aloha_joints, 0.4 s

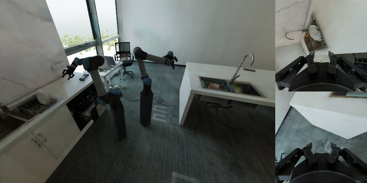R joints -294 -106 123 -133 -72 7, 13 -749 204, 12 -51 -85, -88 35 -33, 72. L joints -168 -70 83 -91 -39 -3, 510 694 213, -30 73 -62, 2 -64 -77, 53. Camera -1040 591 861, 69 -45 -57, -54 -84 0
[-2.925, -1.221, 1.449, -1.585, -0.686, -0.047, 0.62, -5.124, -1.847, 2.143, -2.324, -1.254, 0.118, 0.84]

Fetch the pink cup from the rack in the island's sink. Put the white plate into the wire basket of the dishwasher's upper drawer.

[-2.822, -0.934, 1.137, -1.435, -0.525, -0.268, 0.52, -5.263, -1.589, 2.073, -2.611, -1.207, 0.334, 0.72]
